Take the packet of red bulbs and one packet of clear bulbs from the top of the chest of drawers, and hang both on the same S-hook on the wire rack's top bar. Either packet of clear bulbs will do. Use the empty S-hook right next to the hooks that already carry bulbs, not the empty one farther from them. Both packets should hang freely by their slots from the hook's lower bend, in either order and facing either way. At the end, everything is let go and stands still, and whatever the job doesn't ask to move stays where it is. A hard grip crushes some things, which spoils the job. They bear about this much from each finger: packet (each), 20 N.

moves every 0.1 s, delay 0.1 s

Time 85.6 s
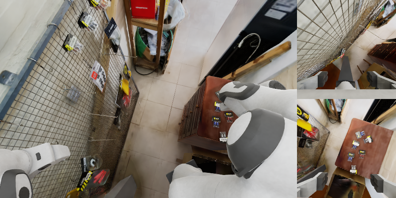C572 R614702298498600502600501508078e561567240 L411657231503600496588499548078e462567131

R530538505
R529542505498501499500
R527544506499502499500
R528548506
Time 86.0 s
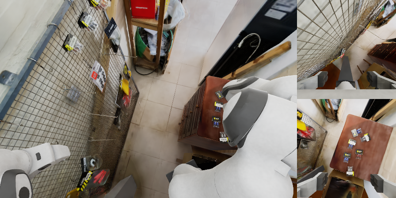C572 R622712299499600501600501505078e564574252 L411657231503600496588499548078e462567131

R524542505499502499500
R523545505
R522548506499502499500
R522552506
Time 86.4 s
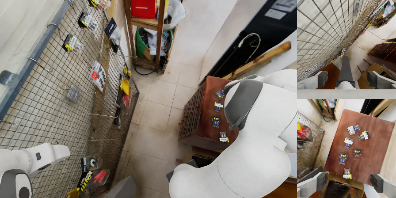C572 R629722300500600500600500502078e570582261 L411657231503600496588499548078e462567131

R519545505
R520547505500501500500
R520549505501502500500
R522552506
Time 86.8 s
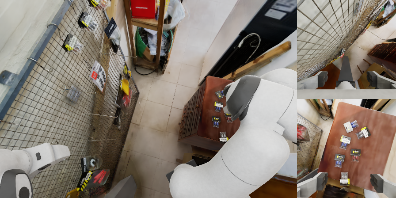C572 R633732300500600499600500501078e576589267 L411657231503600496588499548078e462567131

R519546505
R518545504501502499500
R516541505
R515538505
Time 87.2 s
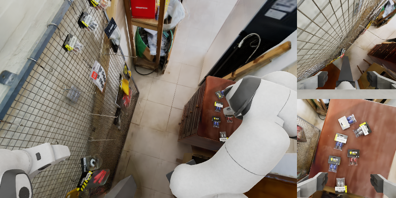C572 R638744301499600499600501498078e583600272 L411657231503600496588499548078e462567131

R513534505501501500500
R512530504
R510526504
R508522504
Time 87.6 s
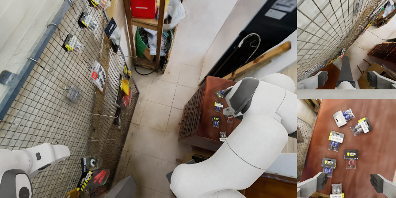C572 R641752301499600499600501497078e587606274 L411657231503600496588499548078e462567131

R507520503501501499500
R506519503
R506518502
R506518502
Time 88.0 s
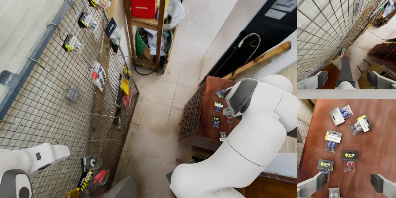C572 R643755302499600499600500497078e588610275 L411657231503600496588499548078e462567131

R505516502
R504514502
R503511502
R503510501
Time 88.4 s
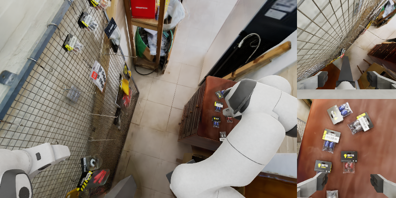C572 R643757302500600498600500497078e589612275 L411657231503600496588499548078e462567131

R502509501
R502508501
R502508500
R501505500
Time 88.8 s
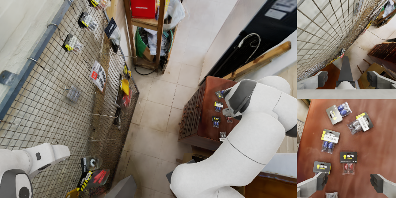C572 R644759302500600499600500496078e590613276 L411657231503600496588499548078e462567131

R501503500
hold
hold
hold
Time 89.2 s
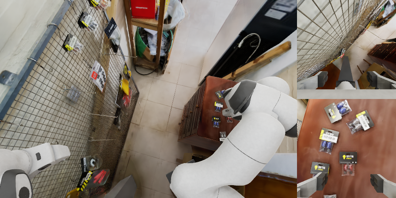C572 R644760302500600500600500496078e591615276 L411657231503600496588499548078e462567131

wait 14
R499501500
R499504501
R499507502
R500510502
R500513503
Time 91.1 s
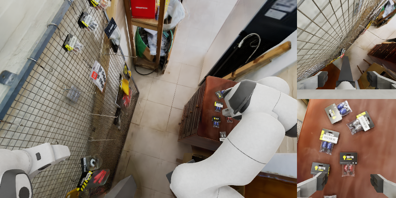C572 R644760303500600500600500496078e591615276 L411657231503600496588499548078e462567131

R501515503
R503515503
R504516504
R505517504
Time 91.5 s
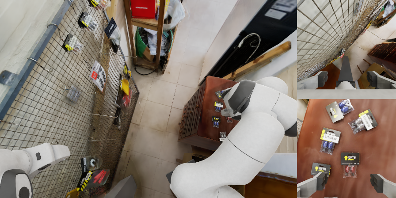C572 R643762303499600499600501497078e591616276 L411657231503600496588499548078e462567131

R505518505
R505519505
R505519505
R506519505
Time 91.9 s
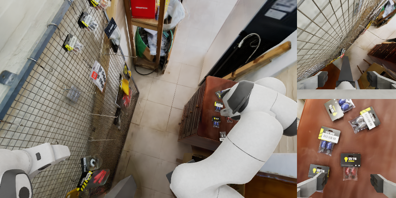C572 R643764303499600499600501497078e591618277 L411657231503600496588499548078e462567131

R506519505
R506519505
R505517504
R505517504
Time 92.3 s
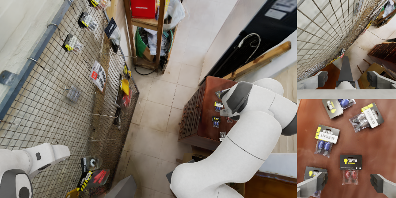C572 R643767304499600499600501497078e592621277 L411657231503600496588499548078e462567131

R505517504
R505518504
R505519504
R505519503
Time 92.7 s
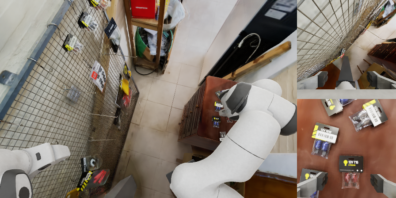C572 R643770304499600499600501498078e592623278 L411657231503600496588499548078e462567131

R505517503
R505517503
R505517503
R505516504
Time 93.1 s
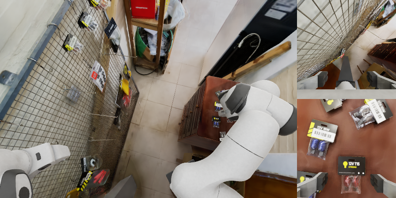C572 R643772304499600499600501497078e593626278 L411657231503600496588499548078e462567131

R505514504
R505512503
R504510503
R504509503
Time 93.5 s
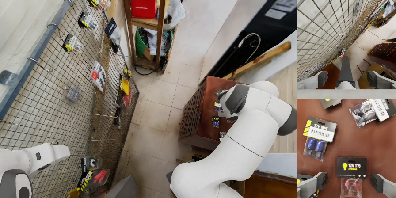C572 R643774304499600499600501497078e593627278 L411657231503600496588499548078e462567131

R504508503
R504508503
R504508502
R503506502
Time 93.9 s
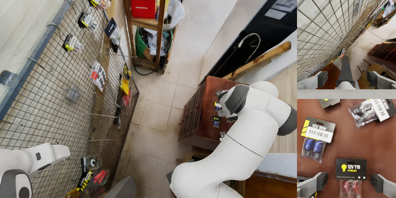C572 R644775304500600500600500497078e594628278 L411657231503600496588499548078e462567131

R502504501
hold
hold
R499498500
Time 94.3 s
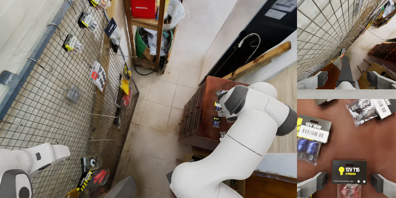C572 R644777305500600500600500496078e594630278 L411657231503600496588499548078e462567131

R499498500
R499498500
R499498499
R499498499
R499498499
R499498499
R499498499
R499498499
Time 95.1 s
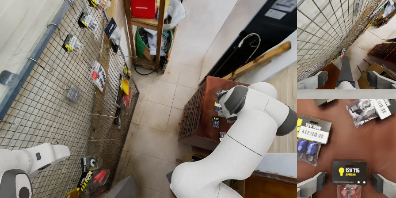C572 R644777305500600500600500496078e594630278 L411657231503600496588499548078e462567131

R499498499
R499498499
R499498499
R499498499
R499498499
R499498499500501501478
R499498499500501500478
R500498499500500500494
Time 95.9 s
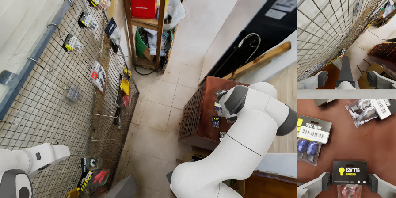C572 R644777305500600500600500496062e594630278 L411657231503600496588499548078e462567131

hold
hold
hold
hold
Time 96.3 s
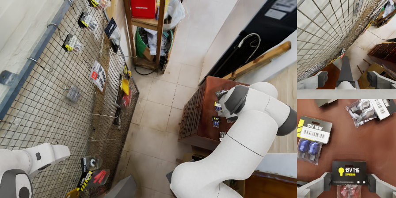C572 R644776305500600500600500496057e594629278 L411657231503600496588499548078e462567131

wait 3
R500494500
R500487500
R496475503
R493465505
R482459511
R472456515
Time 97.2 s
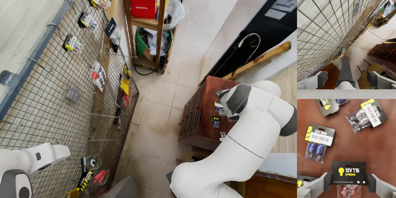C572 R644770306501600501600499496057e593624277 L411657231503600496588499548078e462567131

R474467512
R481479506
R489491499498501502500
R496498495498502502500
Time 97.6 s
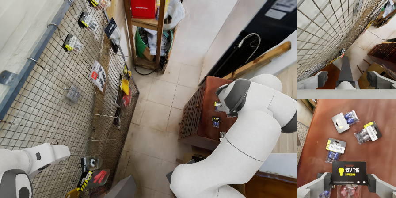C572 R638761311501600502600499497057e588616278 L411657231503600496588499548078e462567131

R500500494498502502500
R500500496
hold
R499499502
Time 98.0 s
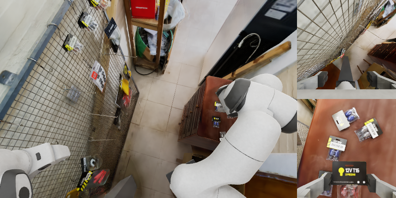C572 R638761309500600500600500496057e587615278 L411657231503600496588499548078e462567131

R498499503
R499500503
R500500503
hold
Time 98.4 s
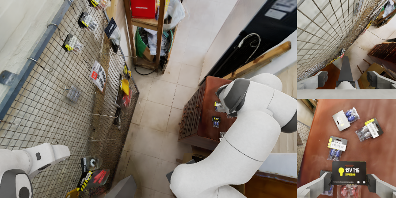C572 R637760309500600500600500495057e587615278 L411657231503600496588499548078e462567131

hold
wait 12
R491489504500497500500
R482475508500495500500
R469456514500491500500
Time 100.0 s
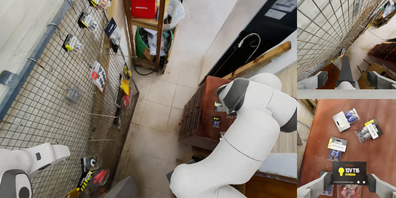C572 R637760310500600500600500496057e586614278 L411657231503600496588499548078e462567131

R459438517500488500500
R450427515499487500500
R460441506499491500500
R458441501499491500500
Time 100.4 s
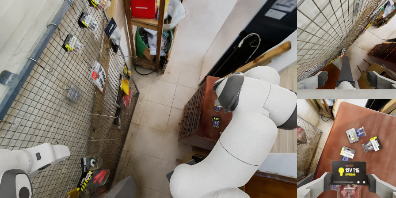C572 R628747318500600501600500506057e577604277 L411657231503600496588499548078e462567131

R456441498498490500500
R452436498498488500500
R445431499499488500500
R440428499499487500500
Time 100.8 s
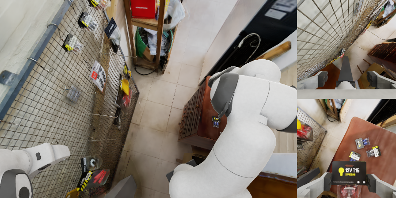C572 R617731322500600501599500517057e567591272 L411657231503600496588499548078e462567131

R454447494499491501500
R453449492499491501500
R453449490499490501500
R446444491500489500500
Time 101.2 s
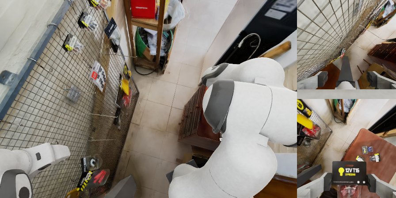C572 R603715325500600500596500528057e557579262 L411657231503600496588499548078e462567131

R439439492501488501500
R433437491502487501500
R432438489503487502500
R432440487504487503500
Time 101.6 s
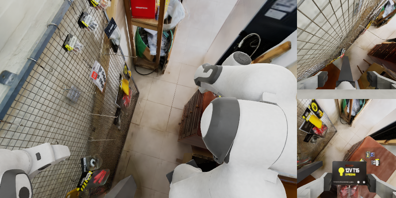C572 R589701327501600500592499538057e553571250 L411657231503600496588499548078e462567131

R433442485504487503500
R433444484504487503500
R432446483504486503500
R430448483505486503500
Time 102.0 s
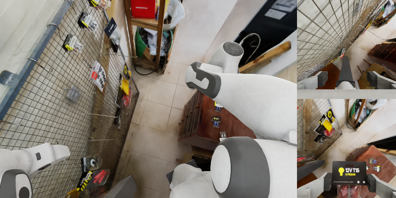C572 R568682327498600503586500551057e553564231 L411657231503600496588499548078e462567131

R430450483505486503500
R429453482505486503500
R430455482504486503500
R439462482504487502500
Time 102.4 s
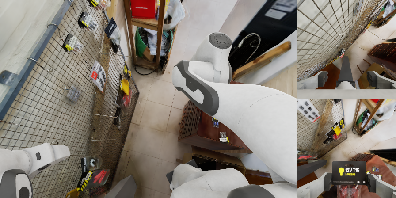C572 R546667326494600507578501563057e554561218 L411657231503600496588499548078e462567131

R447468483503489502500
R454473485503490502500
R466480487502493501500
R465481489502493502500
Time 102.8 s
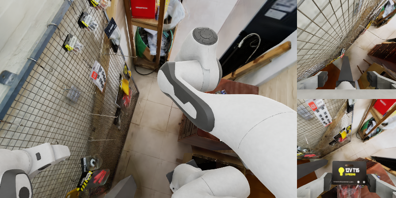C572 R530658323491599509570500571057e556561211 L411657231503600496588499548078e462567131

R463479490502493502500
R457477490502492503500
R462480491501494503500
R460480490501493503500
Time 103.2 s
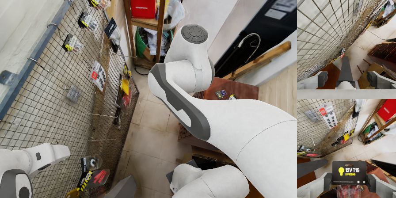C572 R520652321489599510565499576057e556561208 L411657231503600496588499548078e462567131

R459480490501493503500
R455479489501492503500
R462482490501493503500
R461483490501493503500
